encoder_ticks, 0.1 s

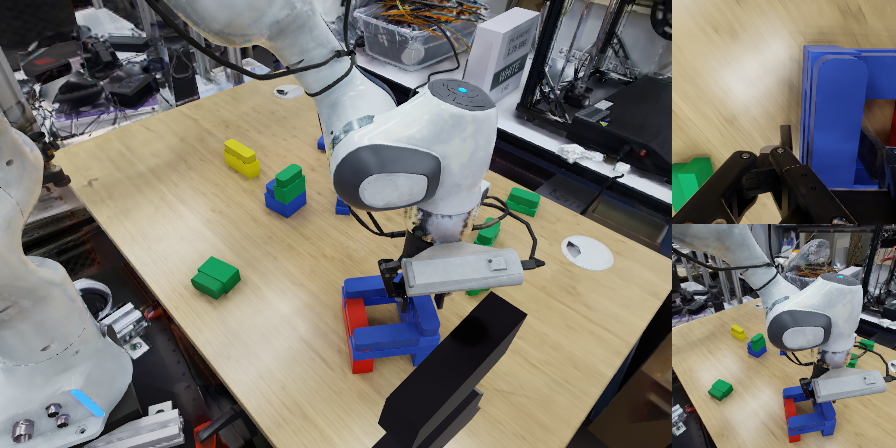R joints -21 11 -2 -135 3 148 -90, 473 -203 78, 1 0 -100, -90 44 -1, 51. Camera 138 -487 624, 40 62 -68, 84 -54 0
1808,2178,2026,511,2087,3730,1021,51

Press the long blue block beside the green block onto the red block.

1808,2134,2024,516,2080,3674,1025,51
